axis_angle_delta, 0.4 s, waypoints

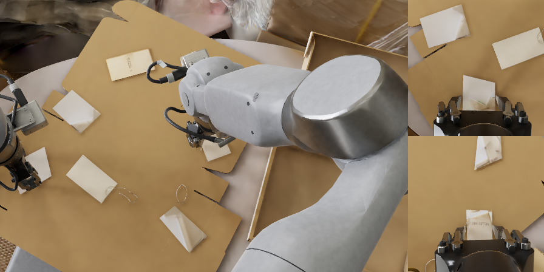R 427 -99 19, 0 0 -100, 68 -74 0, 50. L 250 207 17, 0 -1 -100, -63 -78 0, 64. Camera 147 -187 1118, 25 9 -96, 35 -94 0

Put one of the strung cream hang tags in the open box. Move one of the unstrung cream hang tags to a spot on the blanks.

right position: 0.1 0.2 0.0; rotation: 0.30 -0.21 0.93 0.2; gripper: 3.6
left position: 0.1 0.0 0.1; rotation: -0.42 0.51 -0.75 0.1; gripper: 4.8
